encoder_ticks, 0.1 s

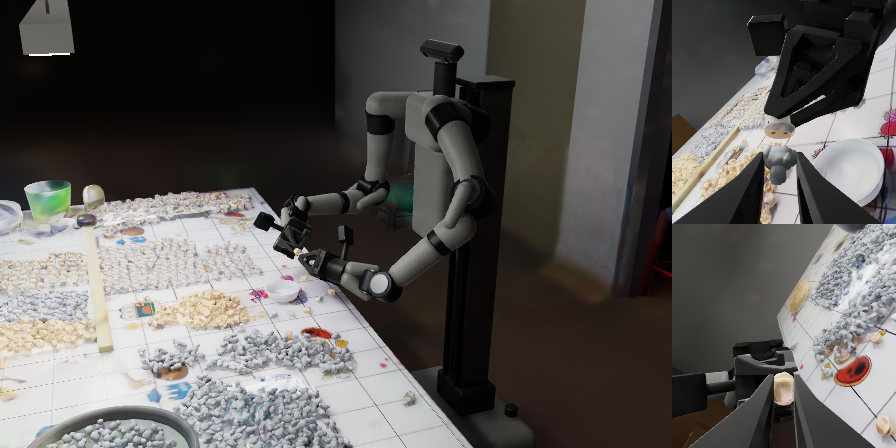R joints 4 11 -17 -106 52 51 -37, 442 108 151, 20 98 3, 54 -8 -84, 12. L joints -21 57 -53 -84 5 -56 -1, 429 149 136, 53 -85 1, -70 -45 -56, 20. Camera 887 1715 825, -31 -89 -34, -95 33 0
2093,2179,1858,837,2634,2625,1629,12,1806,2702,1444,1097,2109,1410,2038,20

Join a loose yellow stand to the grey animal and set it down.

2093,2179,1858,834,2636,2628,1633,0,1804,2696,1443,1090,2104,1417,2041,0
